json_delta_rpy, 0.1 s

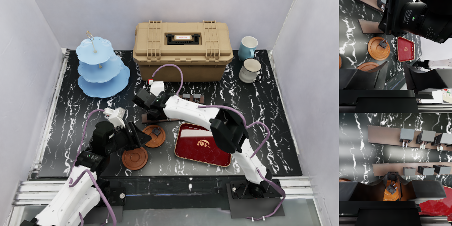R 333 77 56, 57 0 -82, 2 -100 1, 31. L 196 131 123, 60 -66 -45, -21 -68 71, 49. Camera -164 50 946, 49 -3 -87, -5 -100 0

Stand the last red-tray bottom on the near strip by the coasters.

{"right": {"position": {"x": -0.8, "y": -0.2, "z": -3.0}, "rotation": {"roll": -0.2, "pitch": 0.2, "yaw": -0.1}, "grip": 0.22}}
